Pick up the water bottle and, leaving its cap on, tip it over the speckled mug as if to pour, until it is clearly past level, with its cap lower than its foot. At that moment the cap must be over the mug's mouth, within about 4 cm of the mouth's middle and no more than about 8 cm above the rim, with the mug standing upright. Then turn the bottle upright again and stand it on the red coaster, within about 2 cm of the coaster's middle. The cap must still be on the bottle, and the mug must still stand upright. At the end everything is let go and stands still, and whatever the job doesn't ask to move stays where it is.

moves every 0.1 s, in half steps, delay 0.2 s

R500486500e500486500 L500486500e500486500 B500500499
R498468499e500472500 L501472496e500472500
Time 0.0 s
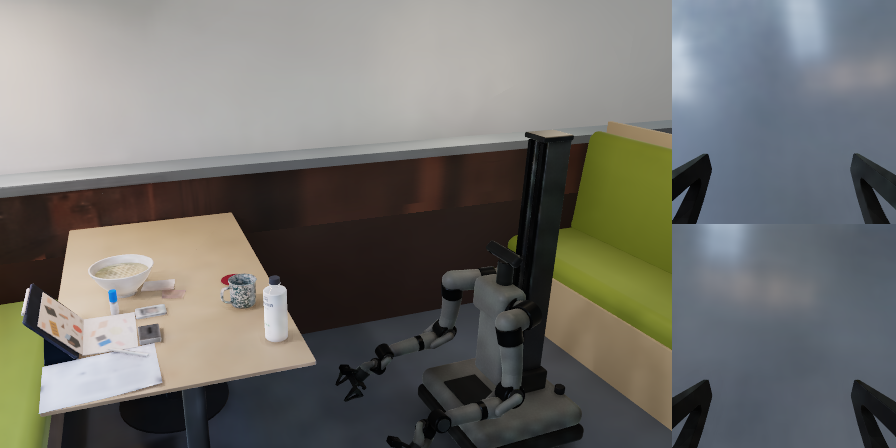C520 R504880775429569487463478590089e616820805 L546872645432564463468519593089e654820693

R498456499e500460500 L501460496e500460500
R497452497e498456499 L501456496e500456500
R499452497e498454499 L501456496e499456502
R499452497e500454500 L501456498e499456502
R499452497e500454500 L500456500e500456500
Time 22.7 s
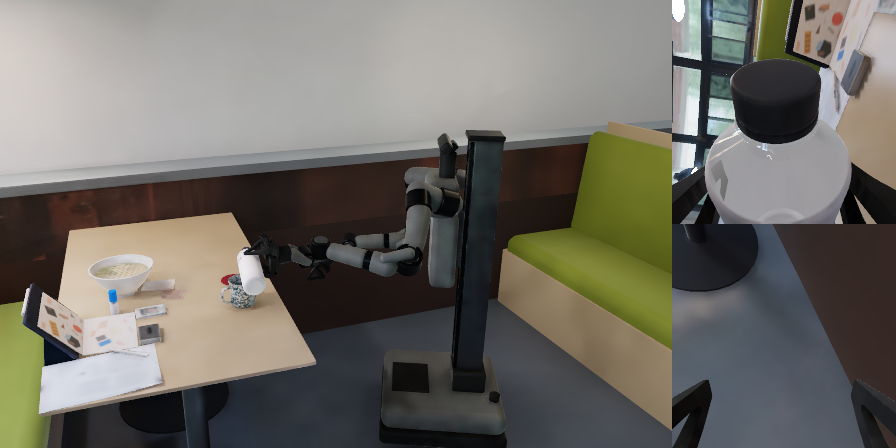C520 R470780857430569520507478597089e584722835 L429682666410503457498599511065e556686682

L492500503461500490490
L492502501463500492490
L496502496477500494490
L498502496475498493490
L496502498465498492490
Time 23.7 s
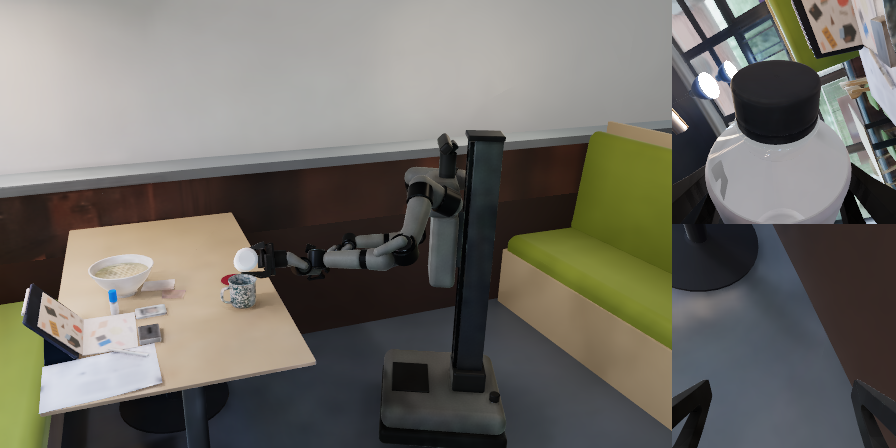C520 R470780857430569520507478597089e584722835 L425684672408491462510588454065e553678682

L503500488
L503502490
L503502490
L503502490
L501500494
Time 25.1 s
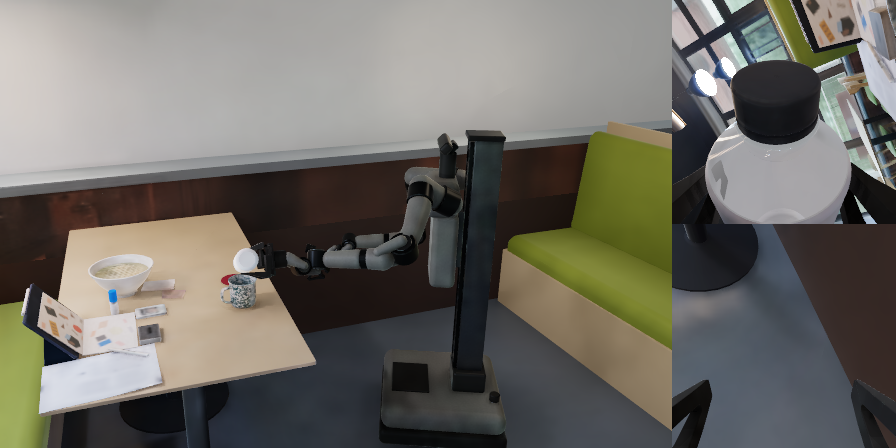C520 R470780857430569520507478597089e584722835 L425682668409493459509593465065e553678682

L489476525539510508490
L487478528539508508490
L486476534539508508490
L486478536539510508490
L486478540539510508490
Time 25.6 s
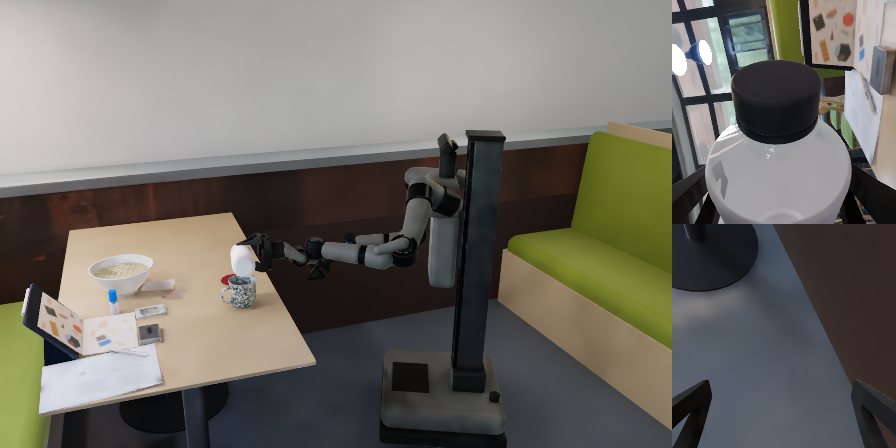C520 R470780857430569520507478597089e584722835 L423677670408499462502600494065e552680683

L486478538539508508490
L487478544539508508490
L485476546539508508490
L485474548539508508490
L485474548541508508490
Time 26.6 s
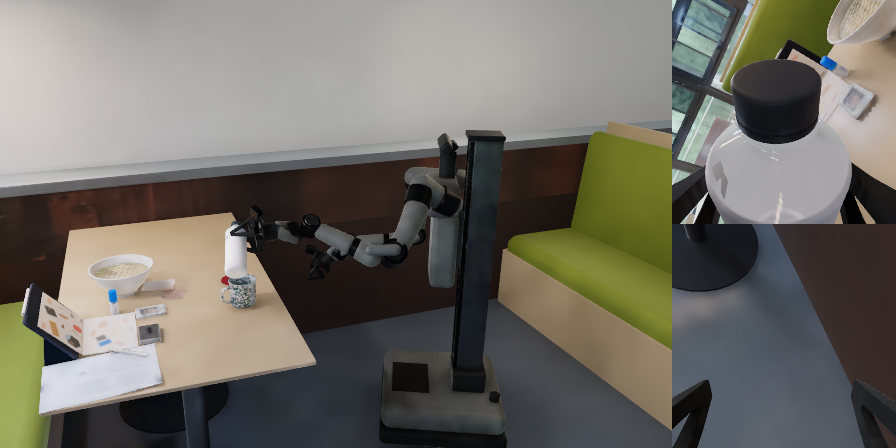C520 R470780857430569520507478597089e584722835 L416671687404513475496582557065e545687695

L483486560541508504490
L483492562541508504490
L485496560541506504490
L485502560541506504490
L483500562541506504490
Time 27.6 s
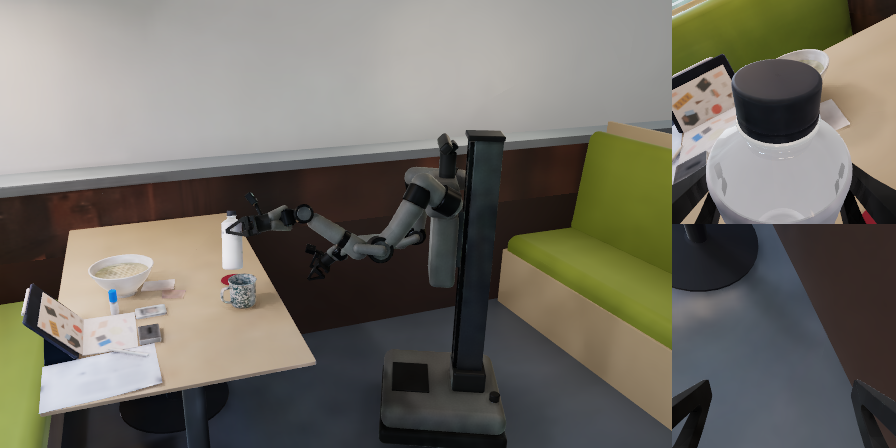C520 R470780857430569520507478597089e584722835 L408676715402521496502524597065e536692718

L490518541518504502490
L490524537518502502490
L491532543522504502490
L494524537518504502490
L496518521510500503490
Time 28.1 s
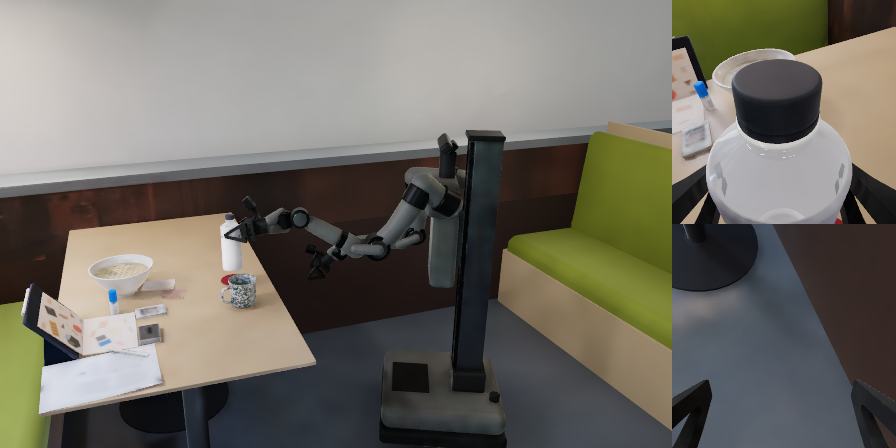C520 R470780857430569520507478597089e584722835 L406683725402522503505509600065e535693726

L496514515506500503490
L497514512
L499512510
L499508510
L497504512504502504490
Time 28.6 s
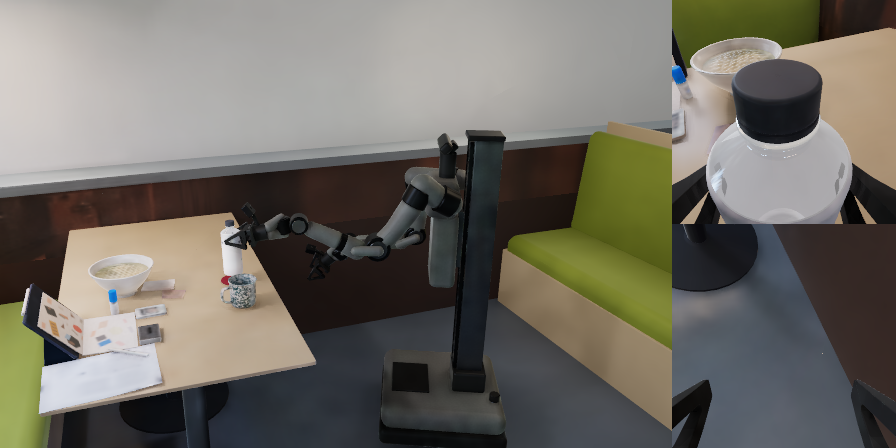C520 R470780857430569520507478597089e584722835 L406688727403522504505504600065e536695729

L497506512
L497506512
L499502510
L499496508
L499490508
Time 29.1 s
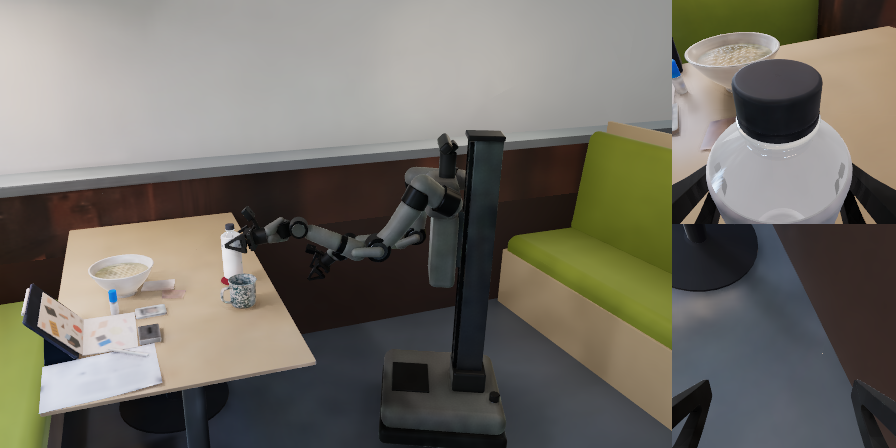C520 R470780857430569520507478597089e584722835 L405692728403522504505503600065e536696730

L499488508
L499488508
L499490508
L499492506
L500494502
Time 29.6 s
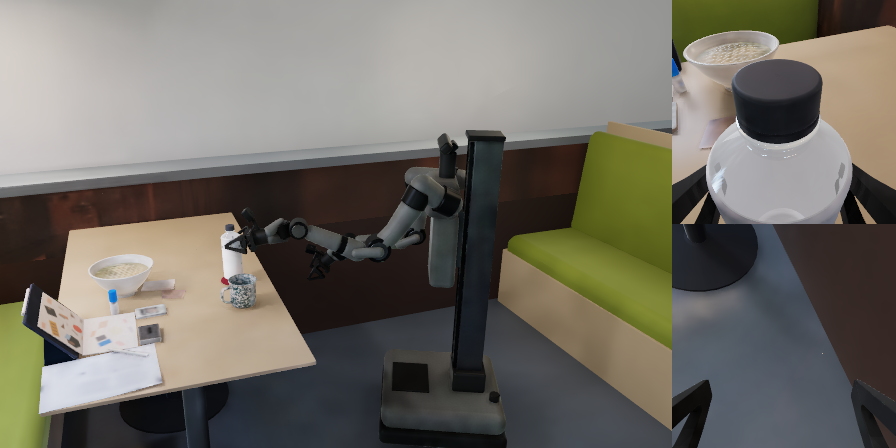C520 R470780857430569520507478597089e584722835 L405691728402521505505502600065e536696730

L500496502
L500496500
L500494500
L500494500
L500494500
L500494500
L500494500
L500496500
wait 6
L500504500
L500510500502498500490
L500516500
L500522502
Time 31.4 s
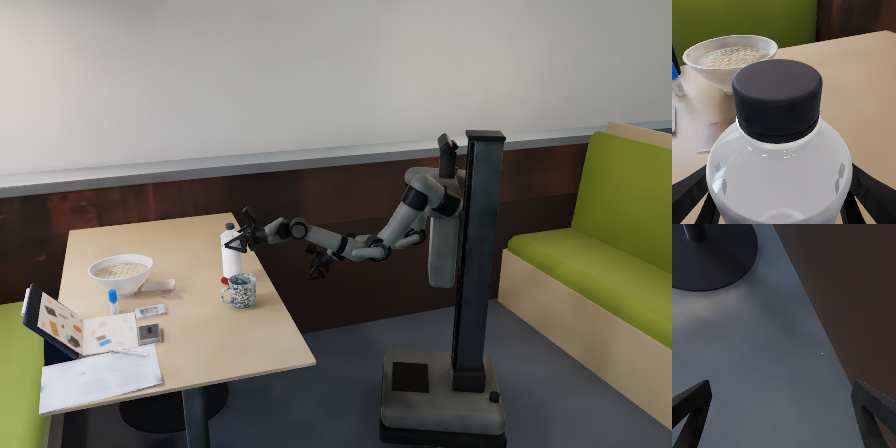C520 R470780857430569520507478597089e584722835 L405690729402520504505502600065e536696730

L500524500
L500528500
L500528500
L500526500
L502520500
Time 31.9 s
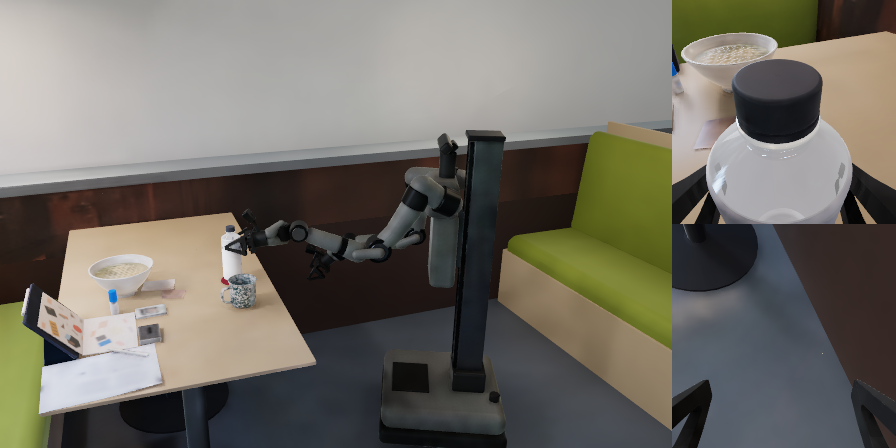C520 R470780857430569520507478597089e584722835 L405694729402519504505501600065e537697731

L502514498
L502514498
L502512498
L500512498
L500512498
L502512500
L502510500
L500506498
L500506498
L500506500
L500500500
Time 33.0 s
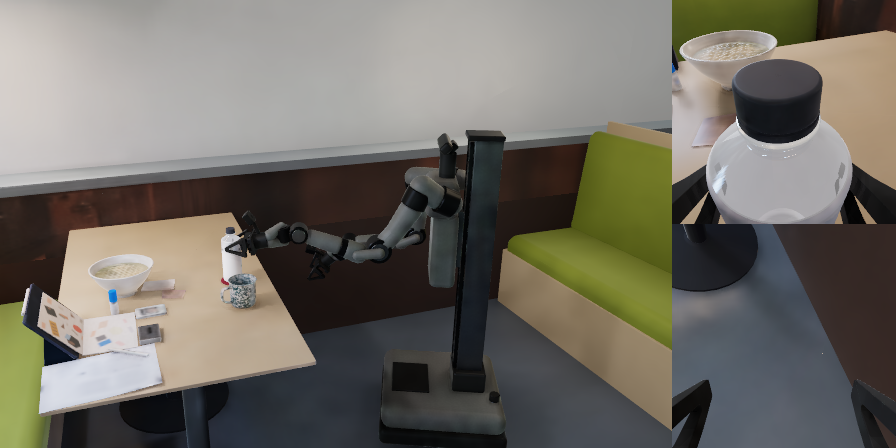C520 R470780857430569520507478597089e584722835 L405694729402519504505501600065e537697731

L500500500
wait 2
L500500500500500500526
L500500500500500500526
L500500500500500500524
L500494500500500502506
L500492500
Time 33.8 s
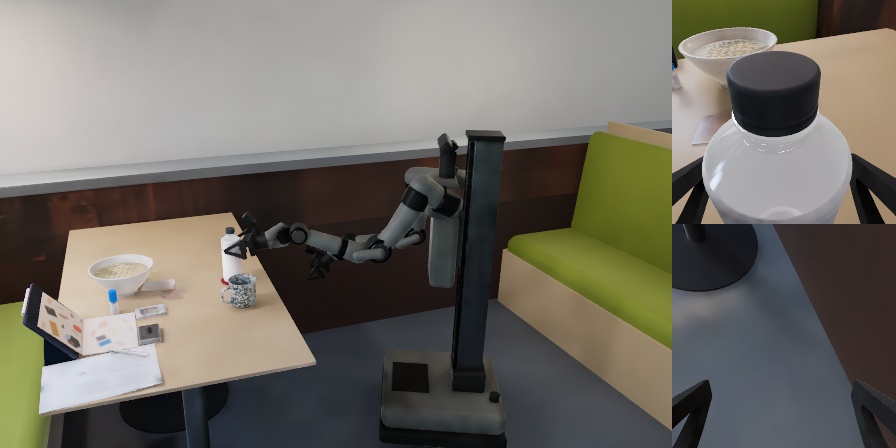C520 R470780857430569520507478597089e584722835 L405696729402520504505501600089e538698731

L500494500
L500494500
L522486500
L544478499
L566466497
L578458493
L575440490
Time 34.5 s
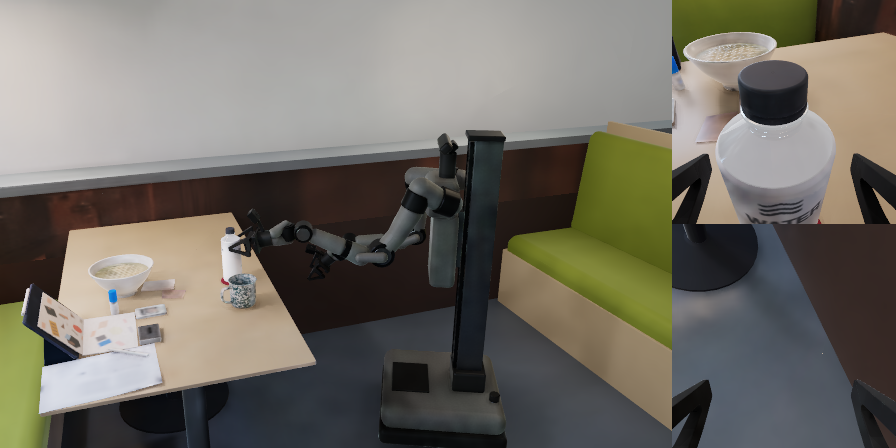C520 R470780857430569520507478597089e584722835 L414690729402519505505500600089e541703730

L568430492
L538456498
L512482499
L500504498
hold
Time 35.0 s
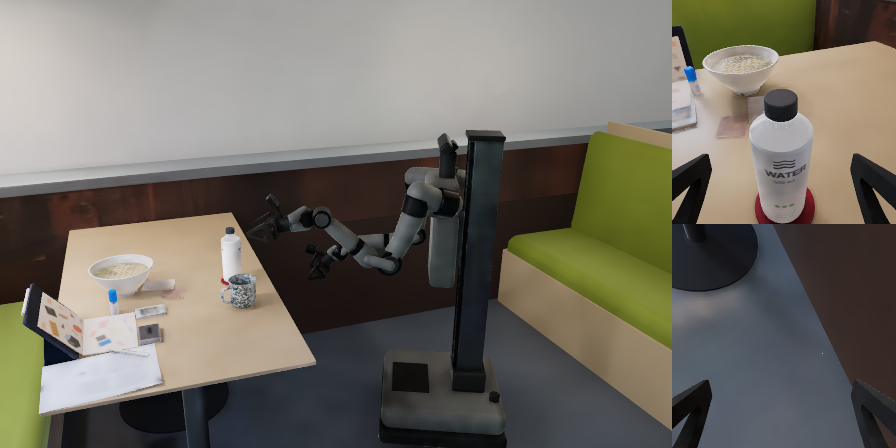C520 R470780857430569520507478597089e584722835 L425679728402518504505500600089e546708728

hold
hold
hold
hold
hold
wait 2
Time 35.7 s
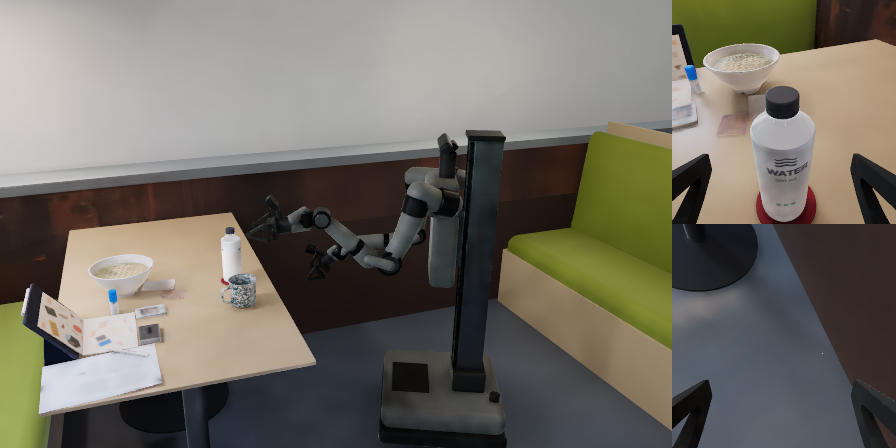C520 R470780857430569520507478597089e584722835 L425680728402519504504501600089e546708728

hold
hold
hold
hold
hold
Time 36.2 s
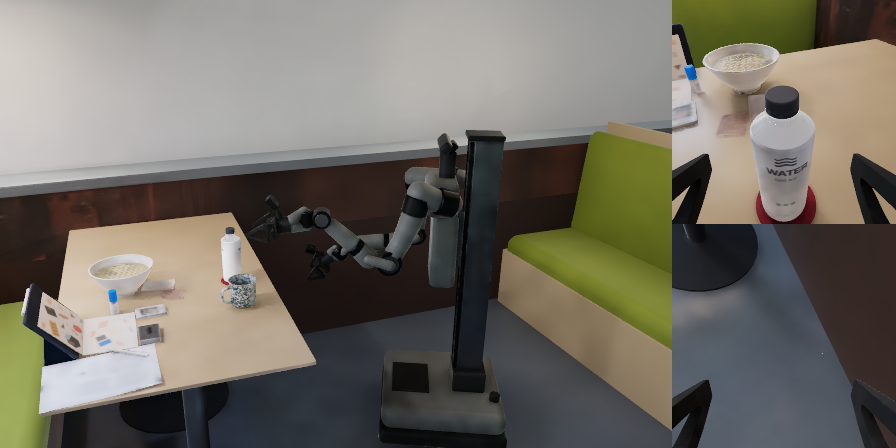C520 R470780857430569520507478597089e584722835 L425680728402519504504501600089e546708728

done
